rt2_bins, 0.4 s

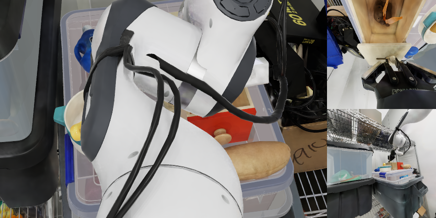R 781 -92 382, 61 9 -79, -15 99 0, 27. Camera 151 -11 1006, 61 -4 -79, -7 -100 0

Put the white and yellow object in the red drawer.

0 73 108 137 126 145 123 254
